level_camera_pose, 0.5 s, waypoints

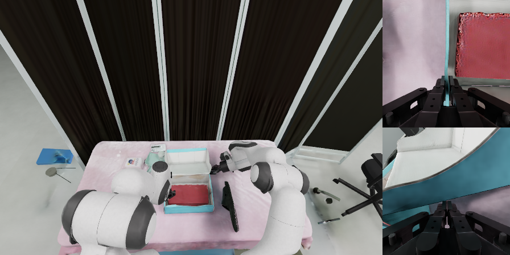R 125 1130 705, -89 45 -7, 23 58 78, 2. L -123 1067 491, -1 100 0, 100 1 6, 5. Camera 1165, 2 71 70, 100 -2 0
R531782426411545493523558578002 L469767373499600500600501506005

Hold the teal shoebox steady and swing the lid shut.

R532782426411545494524557579000 L469767373499600500600501506000
